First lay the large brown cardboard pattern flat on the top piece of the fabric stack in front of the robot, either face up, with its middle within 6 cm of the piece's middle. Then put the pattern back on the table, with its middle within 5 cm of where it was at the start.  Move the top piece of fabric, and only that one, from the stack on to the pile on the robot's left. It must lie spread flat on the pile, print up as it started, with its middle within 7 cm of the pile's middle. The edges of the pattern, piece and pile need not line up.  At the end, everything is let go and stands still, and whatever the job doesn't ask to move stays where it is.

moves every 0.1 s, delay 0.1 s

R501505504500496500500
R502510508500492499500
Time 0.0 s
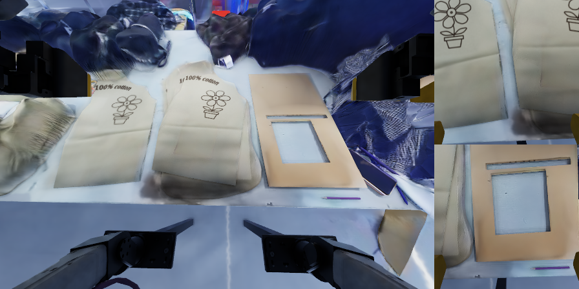C563 R571538295500589545600501498093 L434536295499587550600503497093

R504525521500480498488
R507536533500470497488
R509548545501459496483
R509552552503451496489
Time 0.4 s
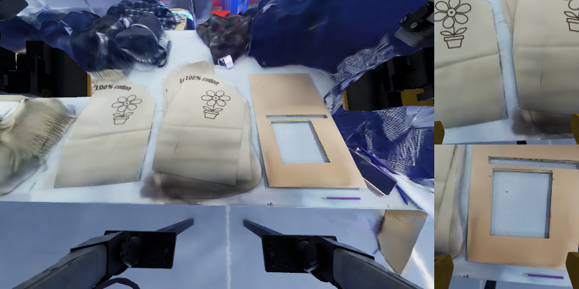C563 R573547299494591541599500514079 L434536295499587550600503497093

R508552554505447496484
R508551554507444496489
R507551553507443496484
R508547553508443497489
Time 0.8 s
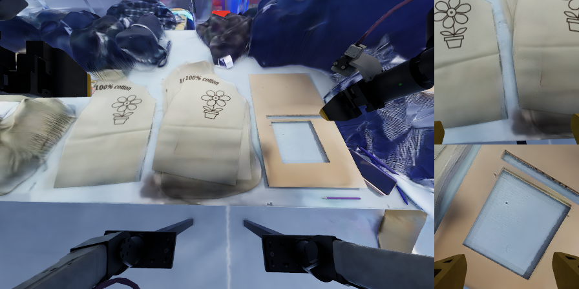C563 R577571315476593528577501564055 L434536295499587550600503497093

R509543554509444497483
R509544551508444497489
R507543543506447498486
R504543533502450499491
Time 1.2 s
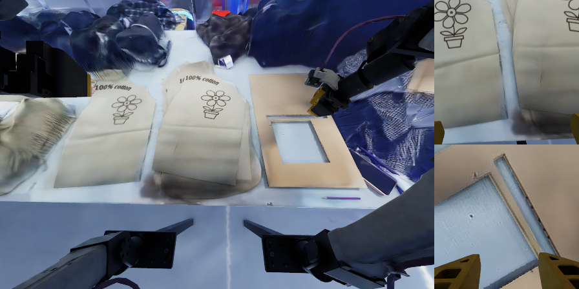C563 R581585332470593521541492591037 L434536295499587550600503497093

R498532516499460501492
R494522504497470502500
R490509491495481503500
R489502488495488504500
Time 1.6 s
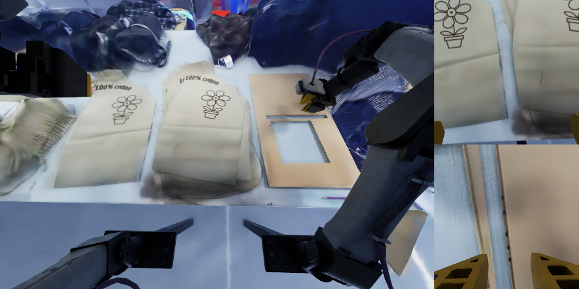C563 R585596343468594514504486599028 L434536295499587550600503497093

R489501486494493504500
R489503487494495504500
R490503489494497504500
R490503489494497504500
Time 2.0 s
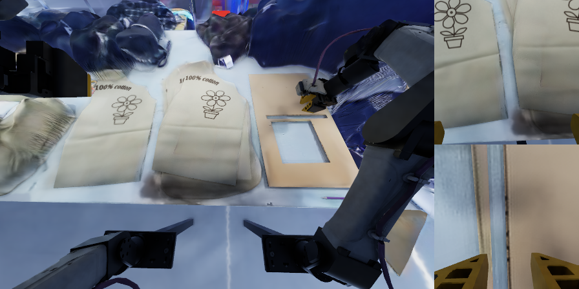C563 R585596342467594512499487599028 L434536295499587550600503497093

R491503491494498504500
R492503493495499504500
R494502495497500503500
R496500496
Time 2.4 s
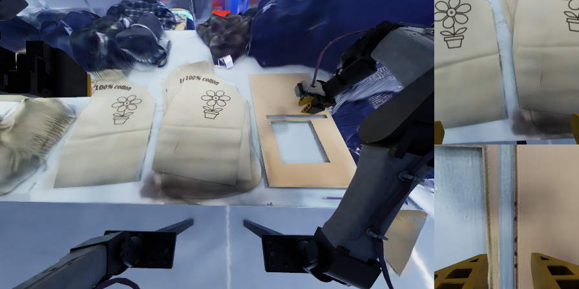C563 R583597340465593508498491600028 L434536295499587550600503497093

R498499498
R498499499
R499499499
hold
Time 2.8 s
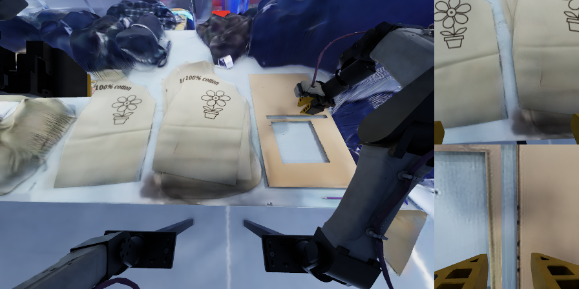C563 R583597340464593507498491600028 L434536295499587550600503497093

hold
hold
R500497500
R501497501
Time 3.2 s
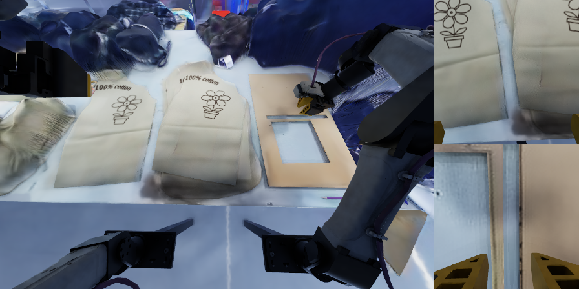C563 R582598339463593506498492600028 L434536295499587550600503497093

R501497501
R501495502
R501496502
R502499501
R502502501
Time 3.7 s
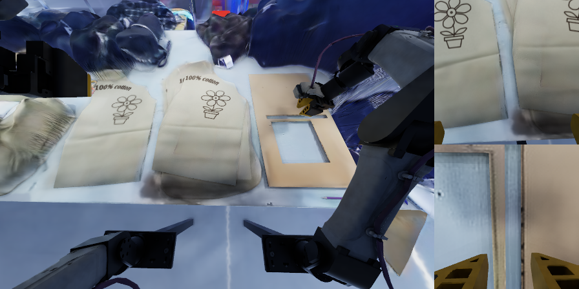C563 R582598338463593506498493600028 L434536295499587550600503497093

R504509500
R506514501503500499500
R508517501504500498500
R511518503505500498500
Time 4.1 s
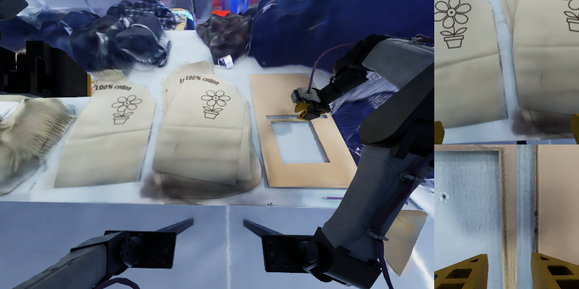C563 R581604336461592502498497600028 L434536295499587550600503497093

R511513505506499498500
R512507508507499497500
R511502508507500497500
R511499506506500498500
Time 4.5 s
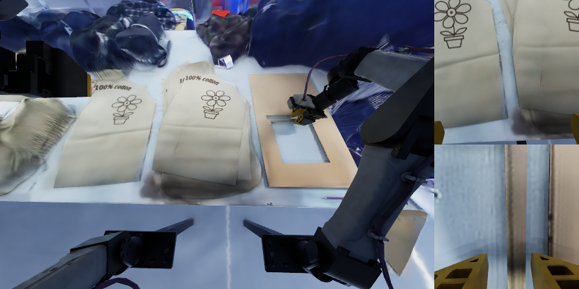C563 R581609335462592502497496600028 L434536295499587550600503497093

R511496506505500498500
R511494506505500498500
R510493505505501498500
R510494505505501498500
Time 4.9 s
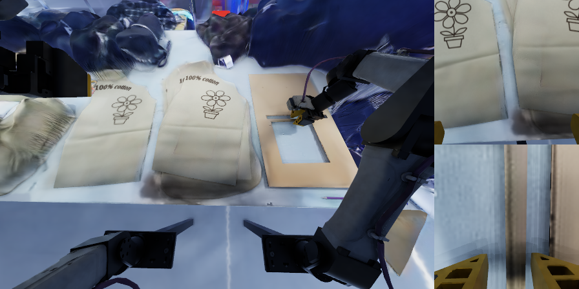C563 R581609336462592503497495600028 L434536295499587550600503497093

R509494504504501498500
R506497503
R502500501
hold
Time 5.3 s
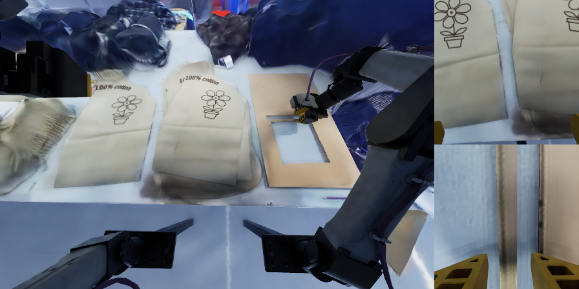C563 R584608337463593507498491600028 L434536295499587550600503497093

hold
R500506500
R500510500
R499514500
R499517498
R499514499
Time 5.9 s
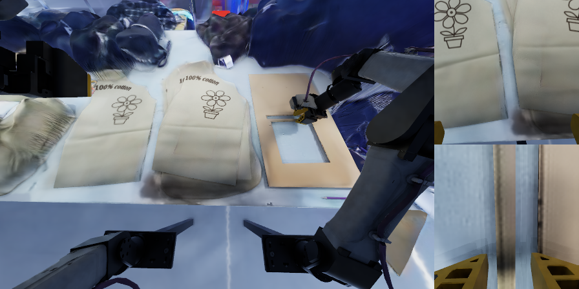C563 R584609337464593508498490600028 L434536295499587550600503497093

R499511499
R499508499
R499508498
R498508497
